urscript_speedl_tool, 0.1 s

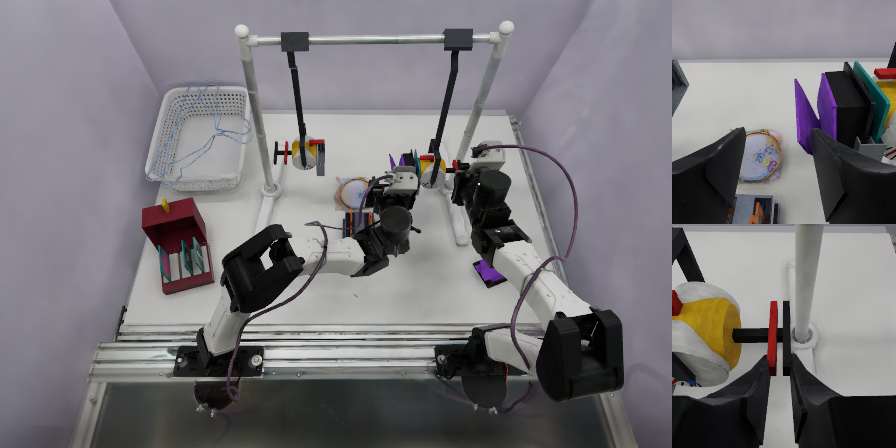R 300 754 560, 0 27 96, 100 -3 1, 17. L 120 743 545, -2 -5 100, 100 0 2, 55. Camera 956, 0 87 50, 100 0 0

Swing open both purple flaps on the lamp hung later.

speedl(in_tool([0.000, 0.000, 0.000, 0.00, 0.00, 0.00]), a=5) # right
rq_move(255) # right
speedl(in_tool([-0.043, -0.064, -0.014, 0.00, 0.00, 0.00]), a=5) # left
rq_move(90) # left
